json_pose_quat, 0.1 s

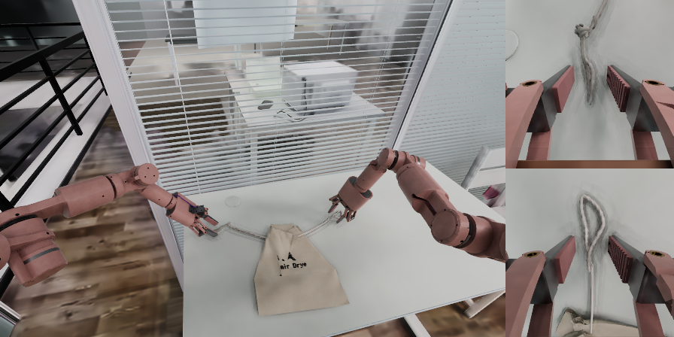R 669 -310 26, 23 15 -96, -81 -51 -28, 39. L 609 140 24, 13 -60 -79, -99 -7 -11, 39. Base. Camera 56 -1 716, 79 0 -61, 0 -100 0
{"right": {"position": [0.669, -0.310, 0.026], "rotation": [0.124, -0.866, 0.480, -0.066], "gripper": 0.039}, "left": {"position": [0.609, 0.140, 0.024], "rotation": [0.179, 0.682, -0.656, 0.268], "gripper": 0.039}, "base": [0.000, 0.000, 0.000]}

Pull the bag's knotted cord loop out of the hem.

{"right": {"position": [0.669, -0.315, 0.037], "rotation": [0.123, -0.866, 0.480, -0.068], "gripper": 0.040}, "left": {"position": [0.609, 0.142, 0.036], "rotation": [0.181, 0.682, -0.655, 0.270], "gripper": 0.040}, "base": [0.000, 0.000, -0.001]}
